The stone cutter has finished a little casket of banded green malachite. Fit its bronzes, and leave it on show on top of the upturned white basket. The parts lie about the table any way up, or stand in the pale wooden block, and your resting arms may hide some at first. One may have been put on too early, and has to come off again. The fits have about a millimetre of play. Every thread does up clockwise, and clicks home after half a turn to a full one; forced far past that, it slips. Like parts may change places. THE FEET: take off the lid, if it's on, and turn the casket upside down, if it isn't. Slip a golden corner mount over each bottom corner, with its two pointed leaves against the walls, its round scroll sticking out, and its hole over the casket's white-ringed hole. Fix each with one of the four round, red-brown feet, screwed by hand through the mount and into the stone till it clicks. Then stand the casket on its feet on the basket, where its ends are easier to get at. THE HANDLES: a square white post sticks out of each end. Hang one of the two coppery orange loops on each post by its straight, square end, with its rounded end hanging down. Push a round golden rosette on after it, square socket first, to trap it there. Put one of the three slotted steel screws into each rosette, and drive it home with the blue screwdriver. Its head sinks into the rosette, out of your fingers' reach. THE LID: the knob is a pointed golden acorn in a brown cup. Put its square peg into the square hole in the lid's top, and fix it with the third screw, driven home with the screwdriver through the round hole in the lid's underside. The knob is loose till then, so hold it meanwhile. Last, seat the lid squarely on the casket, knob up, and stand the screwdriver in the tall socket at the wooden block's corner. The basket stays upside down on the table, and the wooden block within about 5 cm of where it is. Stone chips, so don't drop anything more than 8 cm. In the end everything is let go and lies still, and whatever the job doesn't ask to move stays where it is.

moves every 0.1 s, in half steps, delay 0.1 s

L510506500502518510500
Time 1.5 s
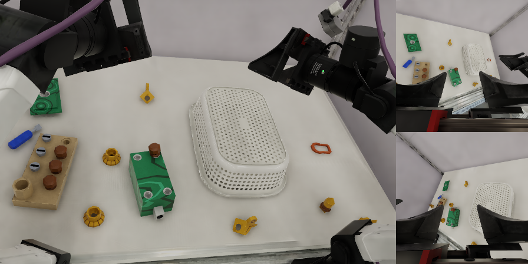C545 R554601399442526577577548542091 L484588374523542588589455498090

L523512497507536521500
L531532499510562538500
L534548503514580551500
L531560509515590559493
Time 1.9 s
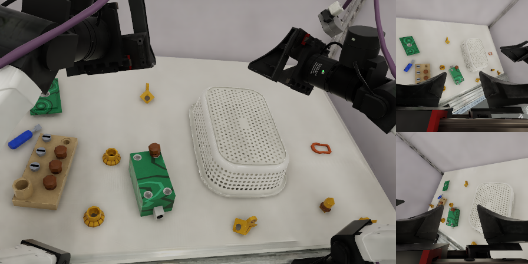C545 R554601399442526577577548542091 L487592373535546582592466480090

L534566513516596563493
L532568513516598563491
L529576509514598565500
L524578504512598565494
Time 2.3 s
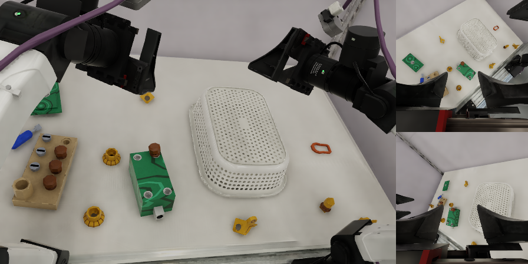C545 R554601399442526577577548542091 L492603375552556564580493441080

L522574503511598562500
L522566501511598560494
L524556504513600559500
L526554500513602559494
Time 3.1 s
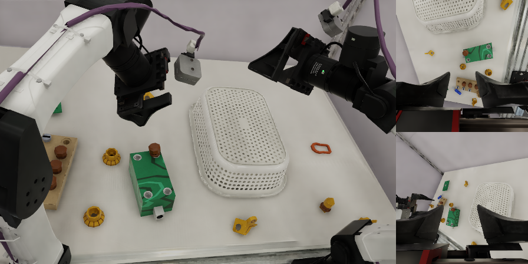C545 R554601399442526577577548542091 L498627379547586519499522402067

L513558510509596562500
L511558510509596562494
L510556512508596564500
L516556515509592562494
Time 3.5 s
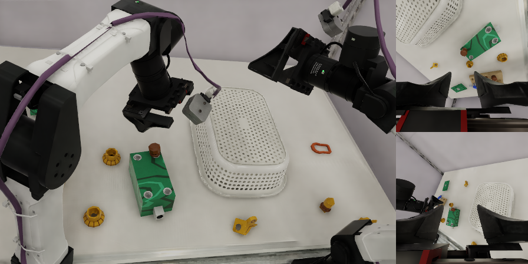C545 R554601399442526577577548542091 L502638382526596505451518414061

L520556517507590560500
L518558513505570545500
L517558509503552533500
L503548496499530520500
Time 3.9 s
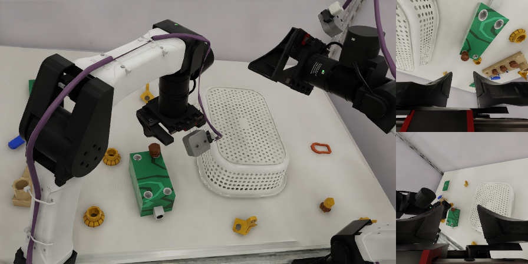C545 R554601399442526577577548542091 L506647384505600502422505438057

L494546487494516513500
L494534487493508509500
L498520490495506505500
L499512494495506503500
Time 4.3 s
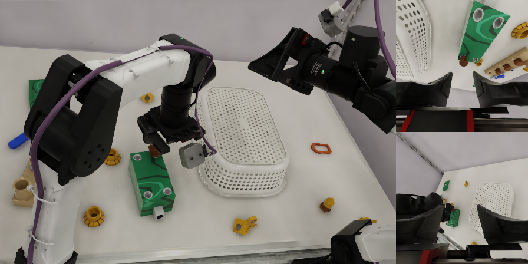C545 R554601399442526577577548542091 L506652383502600501419502442057

L497510491495506505500
L498508490495506505500
L496508489495504505500
L498508490495504505500
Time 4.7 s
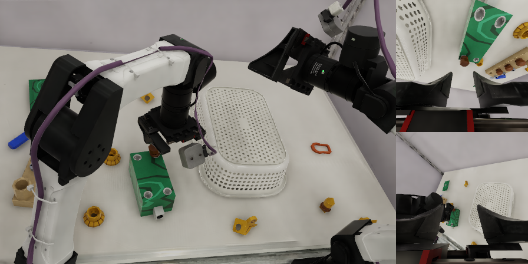C545 R554601399442526577577548542091 L506652383502600501418502442057

L497508491495504503500
L499506494
L497502493
L497500495
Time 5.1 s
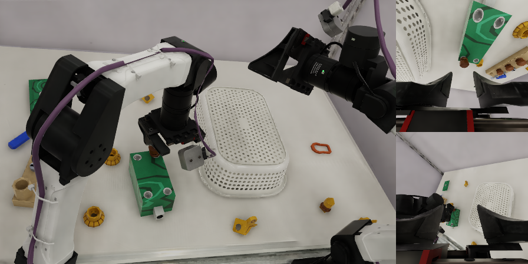C545 R554601399442526577577548542091 L506653383501600500417501444057

L497500495
L497500495
L499498496
hold
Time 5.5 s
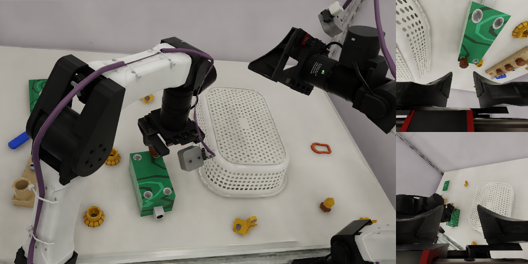C545 R554601399442526577577548542091 L506653383500600500417500444057

hold
hold
hold
hold
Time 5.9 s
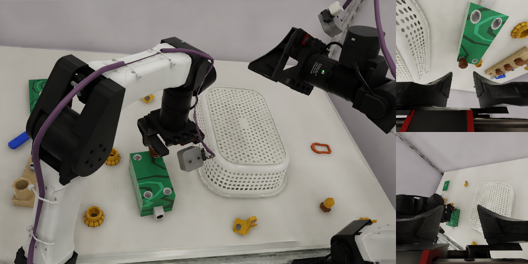C545 R554601399442526577577548542091 L506653382500600499417499444057

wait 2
L500498502502482498500
L500500502503464496500
L501504504503436492500
L503508507504416490500
L508514513506412489500
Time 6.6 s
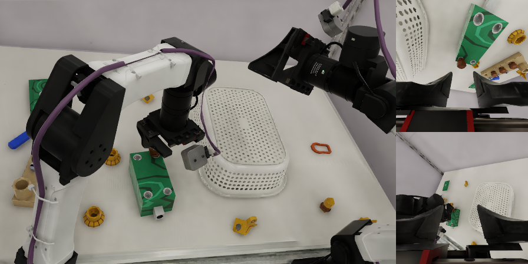C545 R554601399442526577577548542091 L505654381500600499430499429057

L513518520506416487500
L516526525508442487500
L518532525508466487500
L515538521505482491500
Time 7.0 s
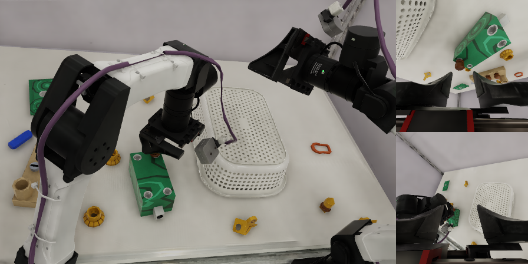C545 R554601399442526577577548542091 L505656382502600501453502412057

L510544514503490492500
L506538511501492494500
L505530509501492496500
L506520511501494494500
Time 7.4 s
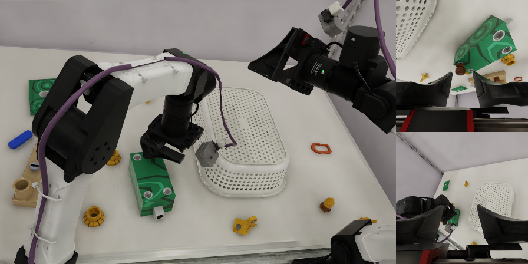C545 R554601399442526577577548542091 L505661382502600501454502411057

L506516511501494494500
L505514509501494494500
L505514509501494494500
L505514509501494496500
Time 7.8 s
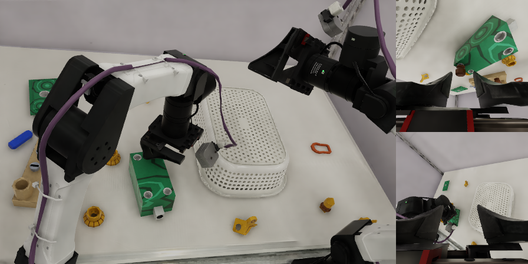C545 R554601399442526577577548542091 L505661382502600501455502411057

L505512509501494494500
L507510509501494496500
L505508505
L501504504
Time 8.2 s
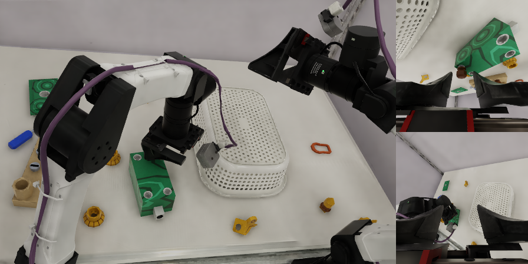C545 R554601399442526577577548542091 L506662382503600501456503410057

hold
hold
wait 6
L505498497495506493494
L509500495492512487494
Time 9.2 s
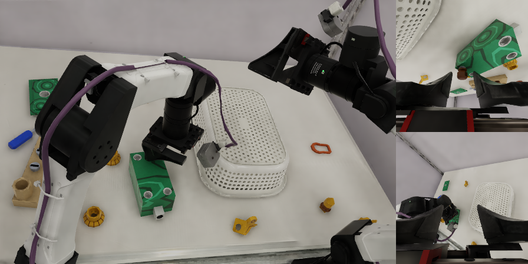C545 R554601399442526577577548542091 L507663383504600501457503410056

L507500497488518476491
L502498500484522471495
L496498501488516476495
L491496503493512483500
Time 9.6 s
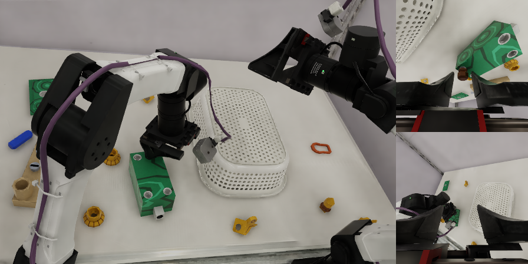C545 R554601399442526577577548542091 L505664384515599495455502411047

L500496498496510489500
L505496493497510493500
L505496493499508496500
L505496493498508498500
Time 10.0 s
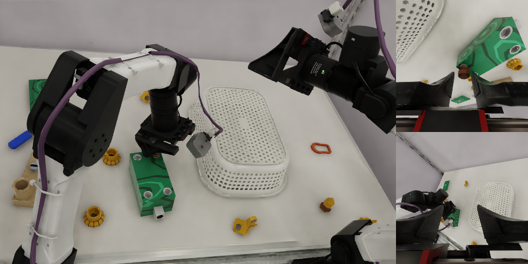C545 R554601399442526577577548542091 L505664385518598494454503411046

L503496492498506498500
L503496492498506498500
L503496492498506498500
L501496494
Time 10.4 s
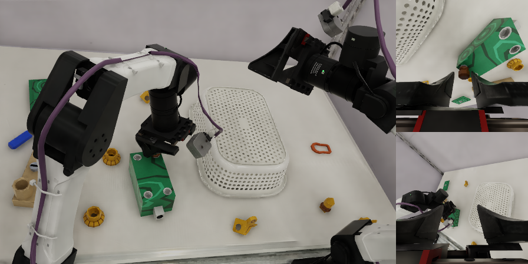C545 R554601399442526577577548542091 L505664384519598493452503412046

L501496494
L499496496
L498496498
L500496498
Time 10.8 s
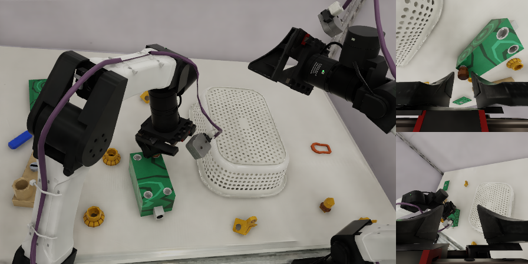C545 R554601399442526577577548542091 L505664384519598492451502413046

L500496500
L500496500
L500496500
hold
hold
L500496500
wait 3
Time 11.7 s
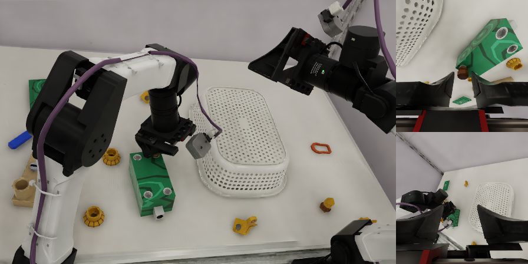C545 R554601399442526577577548542091 L505663384519598492451503413046

hold
hold
hold
L500502500500500502460
L500502500500500502460
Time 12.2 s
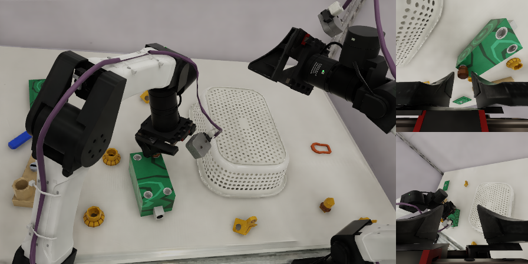C545 R554601399442526577577548542091 L505663384519598492451503413040

L500502500500500502467
L498502502500498500475
L498502502500498500475
L500502502500500500475
L496502501503498507490
L491502503504496513490
L489502504509496522490
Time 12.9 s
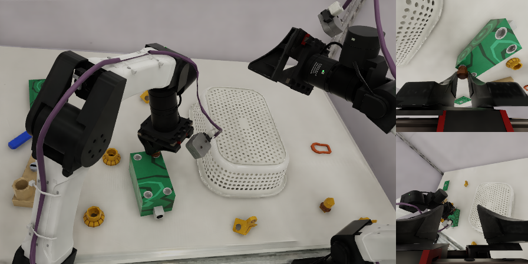C545 R554601399442526577577548542091 L505663384519598492451503413027

L489502504511496530490
L494502501513498530490
L498502502511498530490
L500504500506496523490
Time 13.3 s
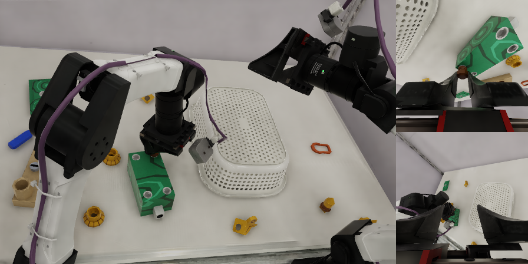C545 R554601399442526577577548542091 L505663383508600498451502413027

L500506500503494517490
L500508500500482512490
L500506498499470508490
L502504498497456506490
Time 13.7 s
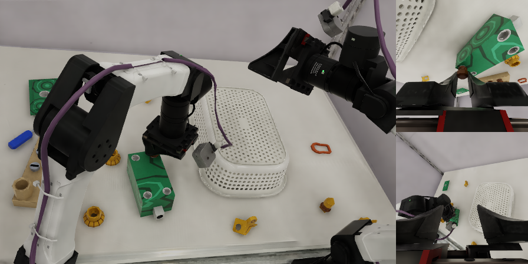C545 R554601399442526577577548542091 L505663383503600500456501410027

L502504498497448506490
L504504501497444504490
L504502501497444504490
L503504505497456504490
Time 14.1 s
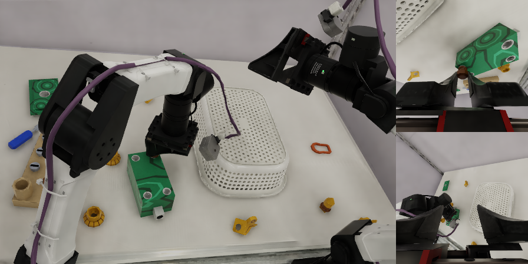C545 R554601399442526577577548542091 L505663383503600500478501403027

L503504507497466504490
L501504506499478504490
L501504506499486504490
L501504506499492504490
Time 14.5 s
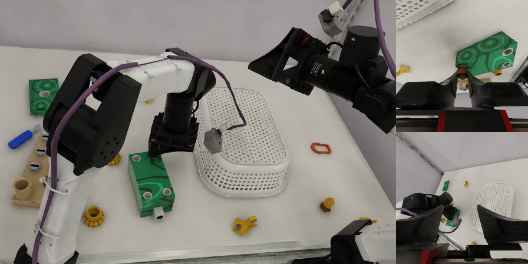C545 R554601399442526577577548542091 L506663383503600500489500401027

L501504508499494504490
L501504508
L501504508
L501504506
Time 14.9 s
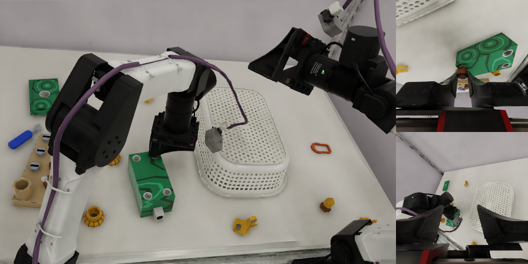C545 R554601399442526577577548542091 L506663383502600499492499400027

L501504504
L501504504
L501504504
L501504504
L499502504
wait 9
R500522486498488486500 L500502500504474501490
R501542470496476471500 L498500498506444499490
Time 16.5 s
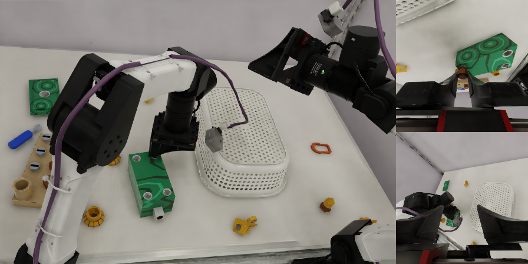C545 R554601399442527577577548542091 L506663383501600499494499400027

R506570446496456449500 L499498496506416499490
R513590427494442432500 L499498494506398499490
R519596420494432424494 L501498492502392498490
R525592417494430420494 L504498490501390496490
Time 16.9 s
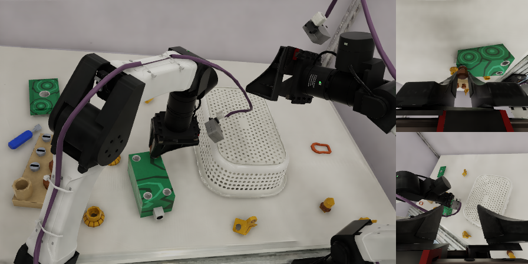C545 R555613391436546562577530557090 L506663383499600503531504405027

R525584421496428420493 L503498492499390494490
R526580421496428420500 L505496495497388493490
R523580419496426420495 L505496495497388491490
R525578421496426420500 L507496497497388491490
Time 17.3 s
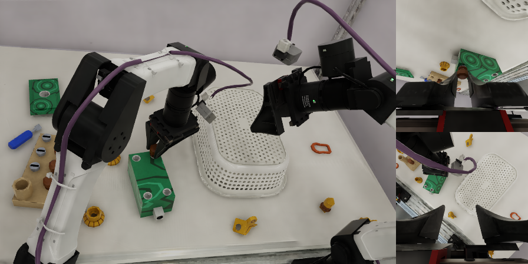C545 R558625382440568542564509576083 L506663384497600504568505426027

R526576425498428421495 L507498497499388492490
R529574430498432421500 L506496499499388492490
R529572434498432421495 L506496501499388492490
R528570436498434421500 L506496501499388492490
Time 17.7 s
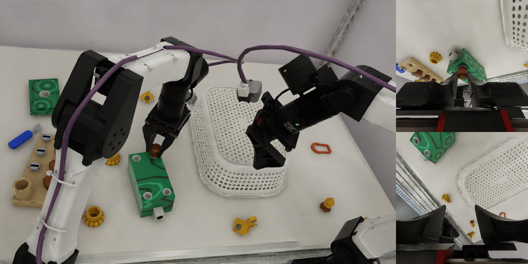C545 R559639368461590518529494595078 L505662384496600503596504473027

R528570436498434423494 L506496503499388492490
R528568436498434423500 L506496503499388492490
R526568437497434427495 L505496505501386492490
R524572437497434427500 L505496505502386490490
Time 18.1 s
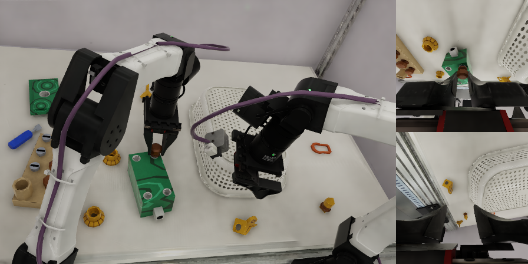C545 R559652357491599506493493599072 L505662384495600500597504522027

R522574449497448441500 L503496507504386490490
R520576461499462455500 L503496507505384491490
R530558478499480469500 L503496507505384493490
R528540492499488480500 L501496508505384493490
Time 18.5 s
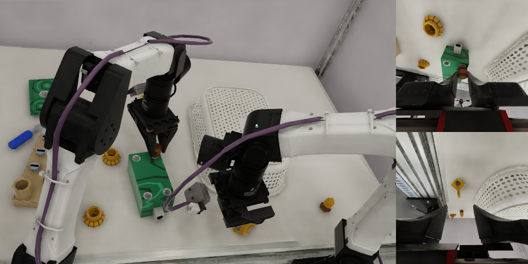C545 R559663350512599504471499596071 L505662384496600499579504561027

R521520497500494488500 L501496508505384493490
R518508499500494490500 L499496508505384493490
R518504499502494490500 L499496506503388492490
R518502499500494488500 L497496506503390492490
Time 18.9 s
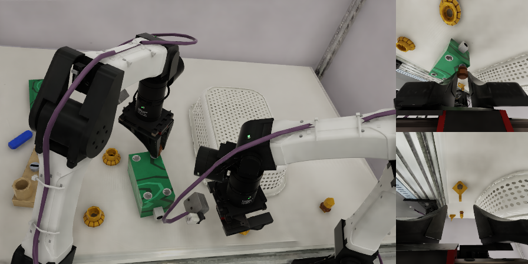C545 R560666349514599504469500595071 L504662384496600498540503591027

R520502499500494488500 L496496501503408492490
R521500497500494488500 L496498497503424494490
R519500497500496490500 L495496495503452494490
R517498497499496492500 L495492495501476496490
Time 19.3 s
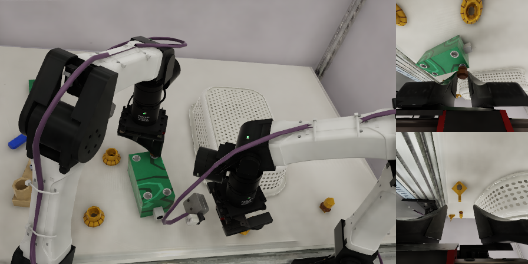C545 R560667350515599505468500595071 L504662384498600498503502600027

R515498496499498492500 L495490495501488496490
R510498498499500494500 L496488497501492496490
R506500499 L496488497501492496490
L496488497501492496490
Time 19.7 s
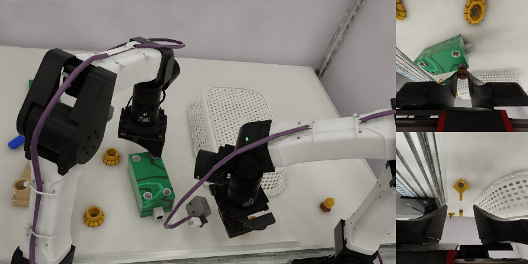C545 R562667349518598505467501594071 L504662384498600498498502600027

L496488497501492496490
L496488497501492496490
L496488497500494498490
L496488497
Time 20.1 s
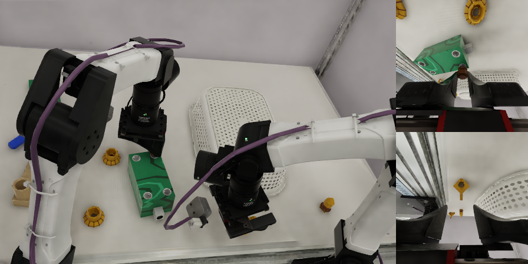C545 R562667349519598505467502594071 L504662384499600498496502600027

L497490495
L498490498
L501490496
L501494496
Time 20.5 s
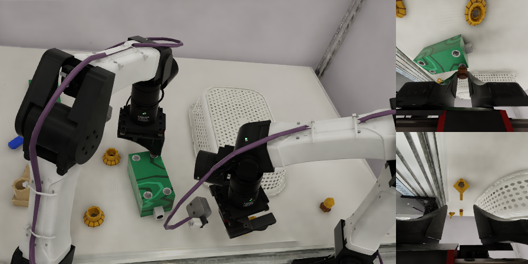C545 R562667349519598505467502594071 L504660384499600499494501600027

L503498494
L503502494
L501504494
L501504494
L501504494
L501504494
L501504494
L501504496
L501502496
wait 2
R495512505501500504500 L497492491
R494524513503502509500 L494482485494502501490
R498536512503502509500 L485466490494504501490
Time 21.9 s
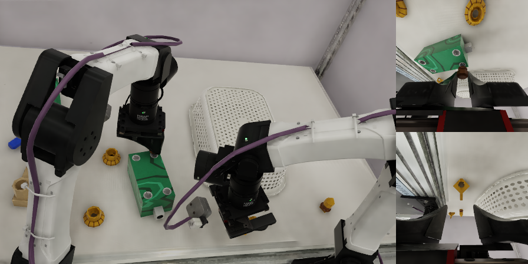C545 R562667349518598505467501594071 L503660384499600498494501600027

R504544511 L476450498496504501490
R507542507500500502500 L467442517502504498490
R507538505 L455444529
R510530504500498498500 L459458528504500499490
